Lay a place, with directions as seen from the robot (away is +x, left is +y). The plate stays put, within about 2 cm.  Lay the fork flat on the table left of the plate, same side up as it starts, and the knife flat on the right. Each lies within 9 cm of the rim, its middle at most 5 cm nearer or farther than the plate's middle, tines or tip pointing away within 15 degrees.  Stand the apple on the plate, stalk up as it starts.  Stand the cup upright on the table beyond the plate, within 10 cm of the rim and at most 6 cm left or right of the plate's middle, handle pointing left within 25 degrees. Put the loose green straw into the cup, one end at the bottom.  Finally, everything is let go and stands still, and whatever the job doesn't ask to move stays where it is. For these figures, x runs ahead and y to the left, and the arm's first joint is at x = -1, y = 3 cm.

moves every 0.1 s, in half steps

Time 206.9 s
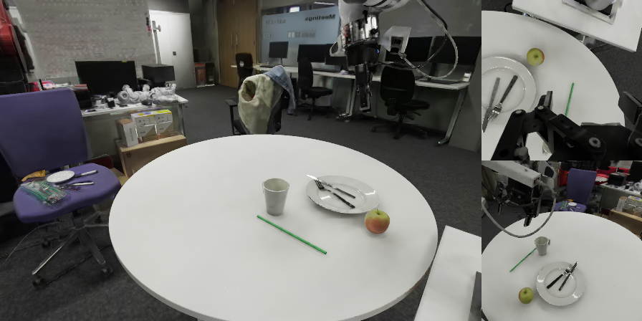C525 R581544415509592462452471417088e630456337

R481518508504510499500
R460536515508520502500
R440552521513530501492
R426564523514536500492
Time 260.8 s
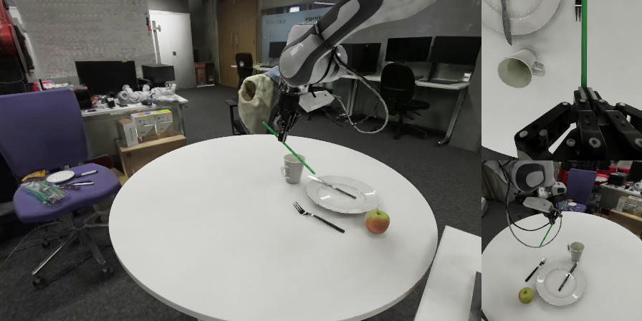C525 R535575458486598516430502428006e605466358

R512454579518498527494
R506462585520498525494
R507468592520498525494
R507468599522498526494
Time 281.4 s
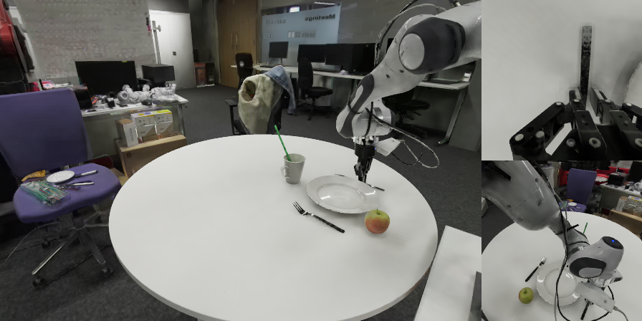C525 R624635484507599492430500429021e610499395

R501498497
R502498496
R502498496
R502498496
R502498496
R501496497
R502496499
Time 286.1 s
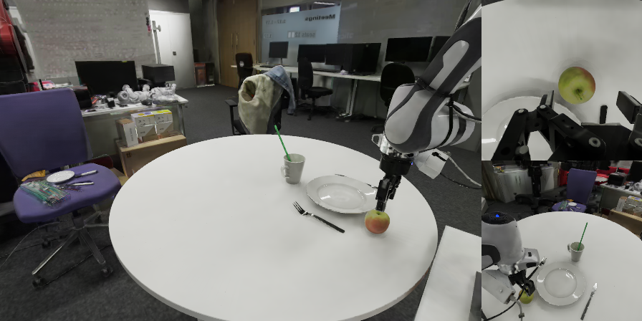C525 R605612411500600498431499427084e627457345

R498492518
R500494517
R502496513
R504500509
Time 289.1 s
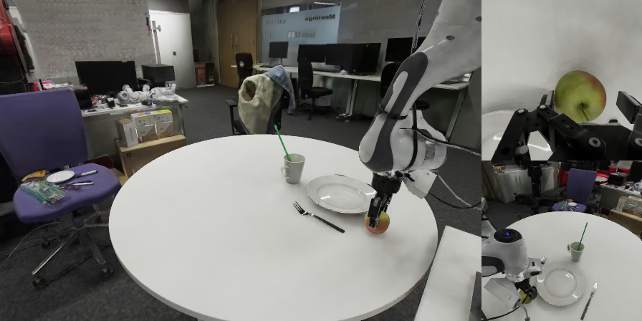C525 R603628411500600497432498427084e613465360

R509518510507500500500
R509514510507500500500
R509510510507500500500
R511506512506502498500
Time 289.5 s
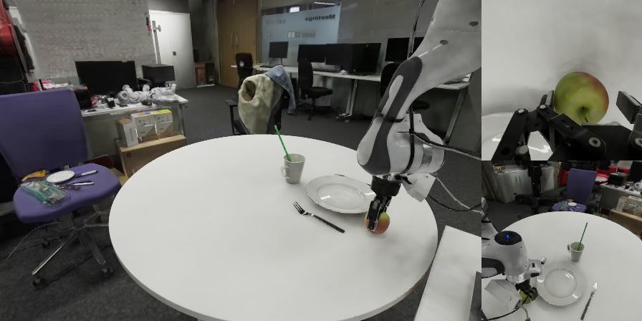C525 R603630411500600497432498426084e612466362

R511502512506502498500
R509500510506502498500
R511500509506502498500
R510500508
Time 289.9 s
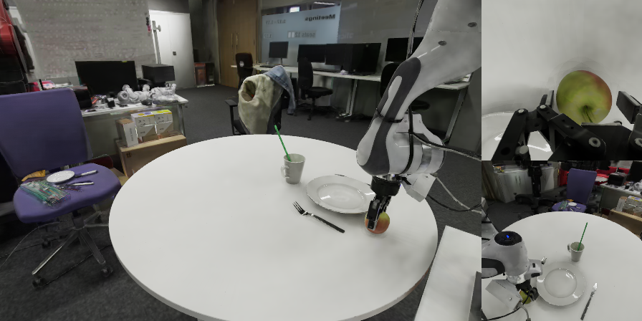C525 R603630412500600499432499427084e612467363

R509500503
R507500500
hold
R499500496
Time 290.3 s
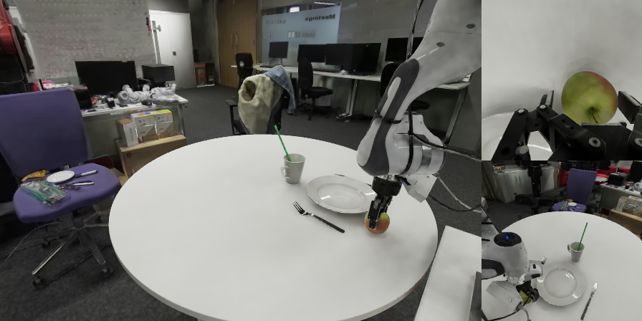C525 R604630413500600500432500427084e611467363

R499498496
R499498496
R501498497
hold
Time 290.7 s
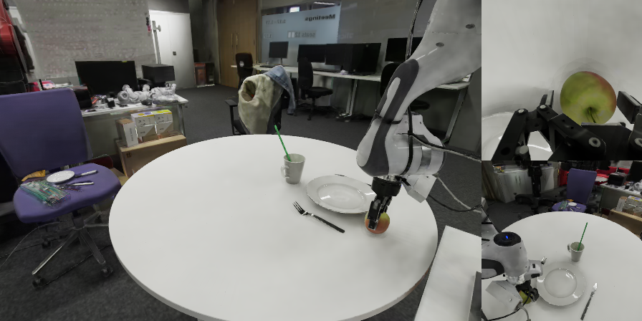C525 R604630413501600500432500427084e611467363

hold
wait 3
R499498498501500502460
R499498498501500502460
R499498498499500503460
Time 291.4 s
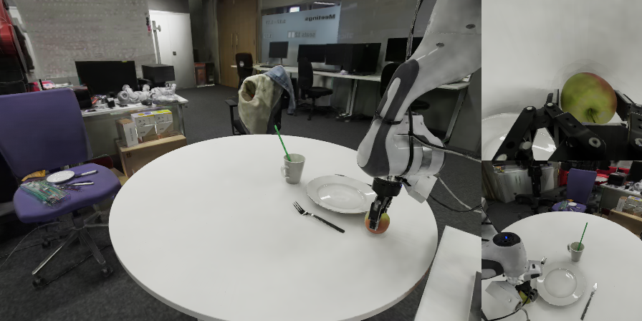C525 R605630413501600500432501427072e611467363

R497498499499500503460
R499500498498500501460
R499500498498500501460
R499500498498500501460
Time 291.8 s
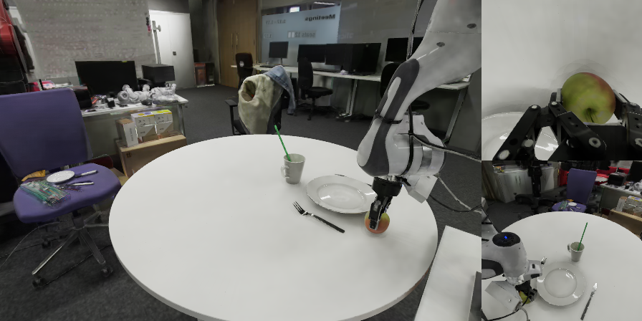C525 R604630413500600500432500427064e611467363

R499500498498500501460
hold
hold
hold
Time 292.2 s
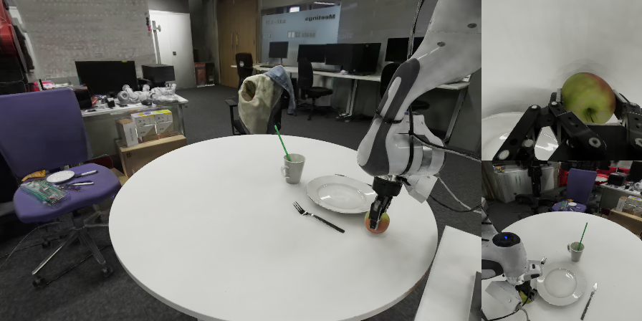C525 R604630413500600500432500427064e612467363

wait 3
R500486500
R500474500
R498452508
R494434516
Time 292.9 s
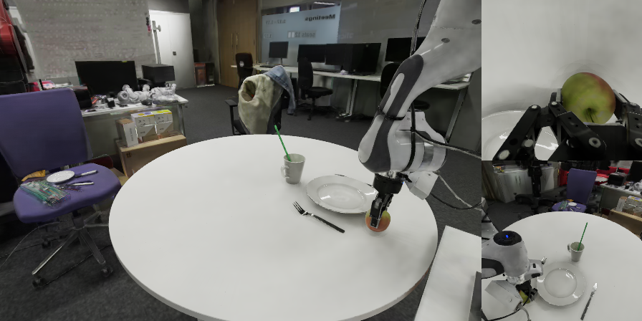C525 R605627413500600499432499426064e613465361

R491430518
R488432518
R491452508
R495472503
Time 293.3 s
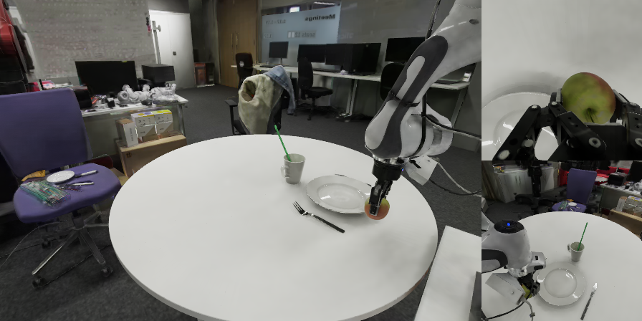C525 R604619416499600499433499426064e617461354

R497488499
R498496497
hold
hold
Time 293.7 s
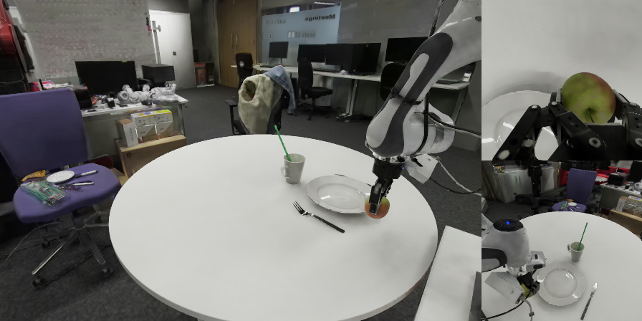C525 R603618416499600499432499426064e618461353

hold
hold
hold
hold
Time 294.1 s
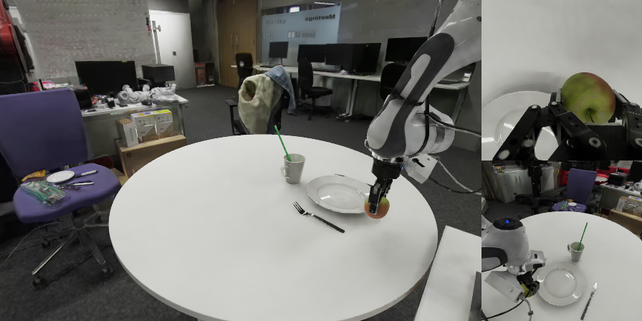C525 R603618416500600500432500427064e618461352

hold
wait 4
R495496525
R489492551
R480488578
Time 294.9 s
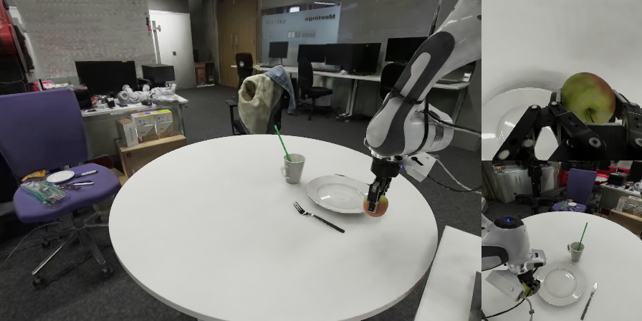C525 R602617418499600500432500427064e618461352

R477486598
R479492608
R481498612
R481506612
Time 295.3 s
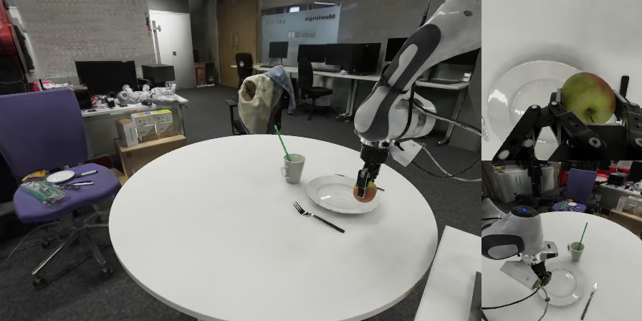C525 R598612431499600501431500427064e616462355

R479510613
R475516613
R471524611
R469542605
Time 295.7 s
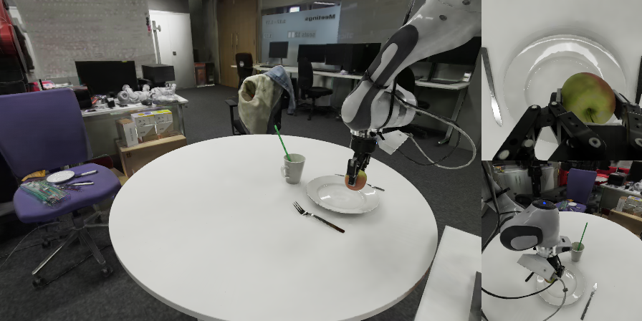C525 R596610445500600501431501428064e612466361

R470556592
R473562574
R477570552
R480570535
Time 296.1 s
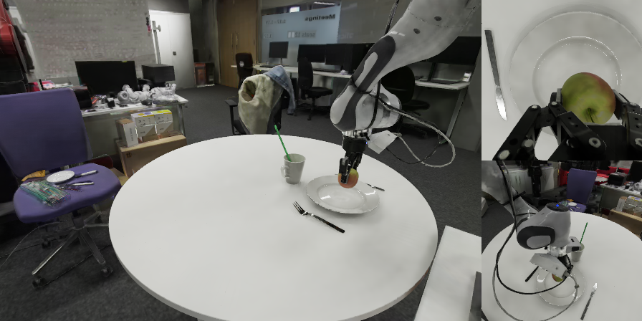C525 R595615453502600501431502428064e607471368

R482566524497496502490
R485560520
R485554520
R485546520502498506490
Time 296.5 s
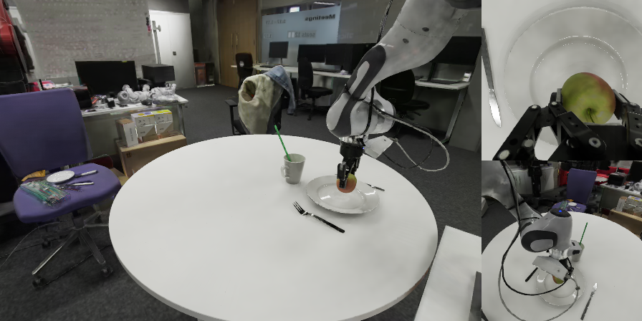C525 R594620454503600499431501428064e605474371

R485544520502498506490
R486544519502498506490
R486546519502496506490
R486546519502496506490
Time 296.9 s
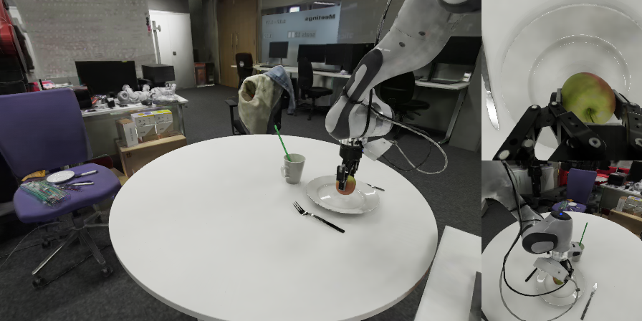C525 R594622454502600499431501428064e604475372

R485542517502496506490
R485536517503498505490
R485532517503498505490
R485530517503498505490
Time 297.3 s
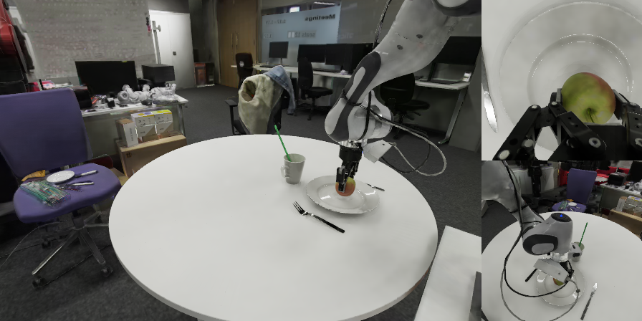C525 R594623454502600499431501428064e604476373

R487528516
R486528514
R489528512
R495522511
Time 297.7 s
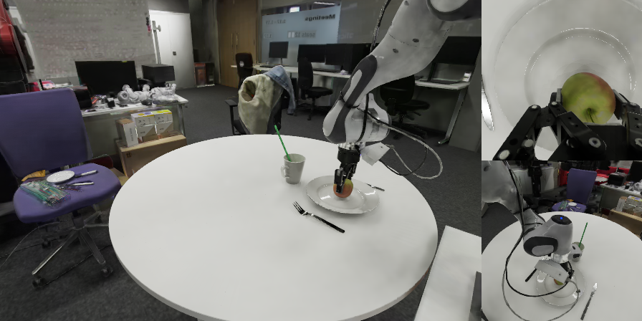C525 R593626455500600500431500427064e603478375

R497512507
R499502506
hold
hold
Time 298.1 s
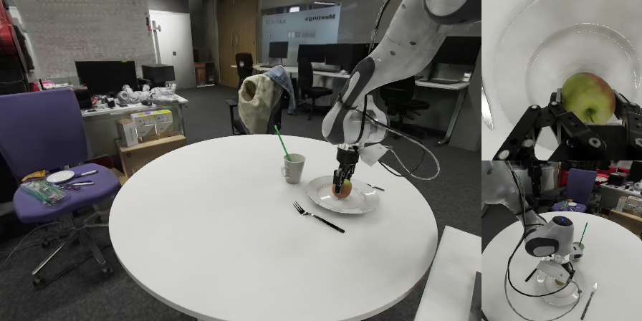C525 R592627457500600501432500427064e603479376

R501502494
R501502494
R501502494
R501502494
R501502494
R501502494
R501502494
R502502496499500498525
R501502494499500498525
R501502494499500498525
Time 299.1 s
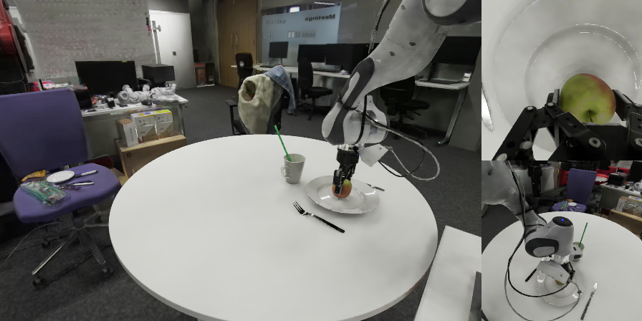C525 R593628456500600500432500427075e603479376

R501498497500500500517
R498490501501500502508
R496486505
R496486505
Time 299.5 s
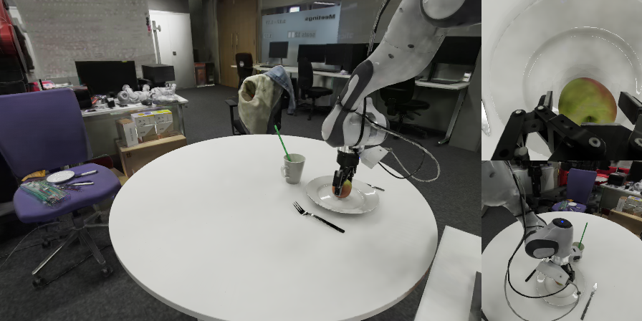C525 R593629456501600500432500427087e603480377

R496486505
R497486502
R498490501
R501496497
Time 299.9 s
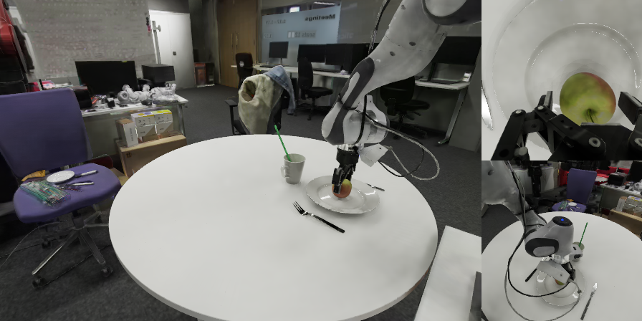C525 R592627457500600501432500427087e603479376

R502500496
R503472493
R503440493
R503398493
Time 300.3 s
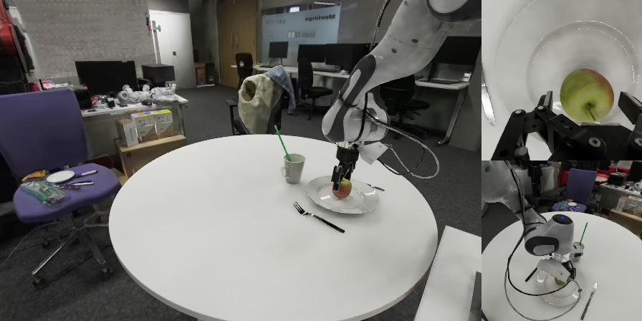C525 R592625457499600501432500427087e604478375

R506364491
R507348486
R508344483497502495500
R509374477497502495500
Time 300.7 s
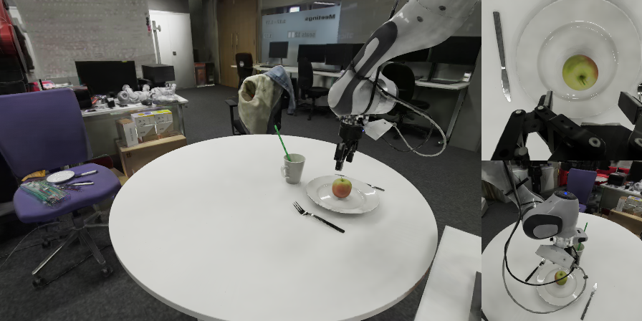C525 R591603459497600501433499426087e610468365

R510402479496502493500
R511446481497502492500
R512478485497504492500
R511498488497504492500
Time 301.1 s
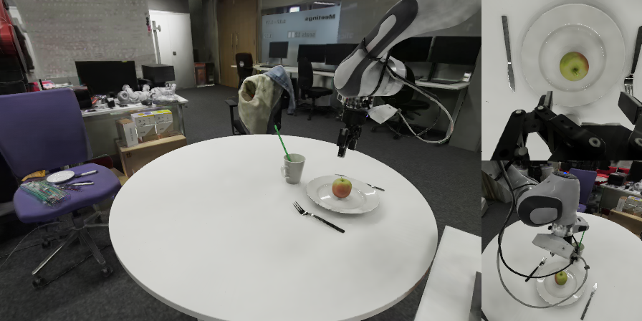C525 R591592457496600501433498426087e615464359

R512506489496504491500
R512504492496504491500
R511502495499502491500
R508502497498502494500
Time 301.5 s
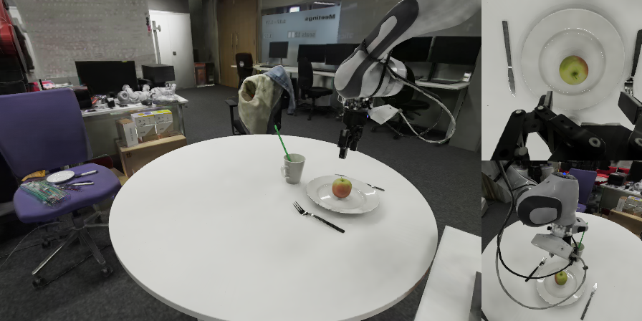C525 R592593456498600500432499426087e615464359

R504502499
hold
hold
hold
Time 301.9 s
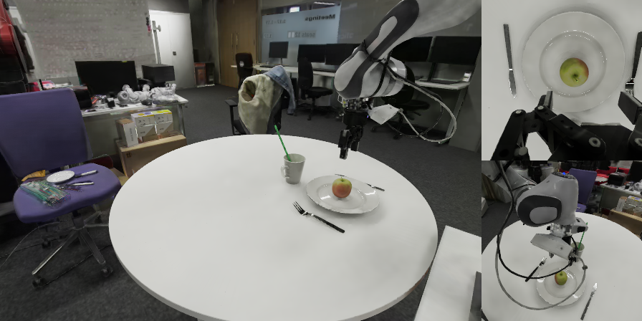C525 R593593456500600500432499427087e614464358

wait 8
R498500504
hold
hold
hold
hold
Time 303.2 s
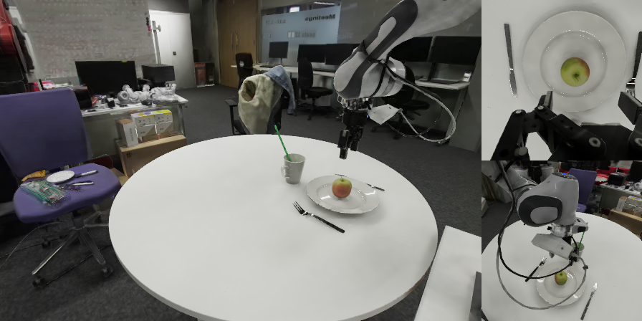C525 R593593456500600500432500427087e614464359

hold
hold
hold
hold
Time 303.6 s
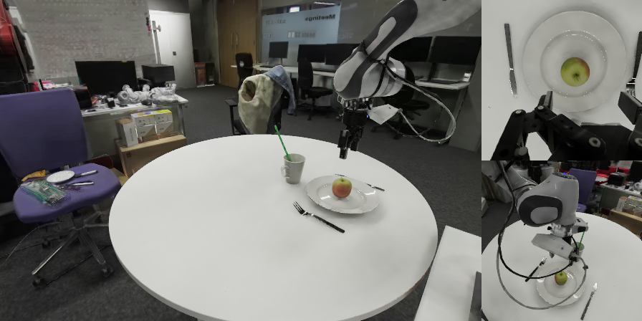C525 R593593456500600500432500427087e614464359

done
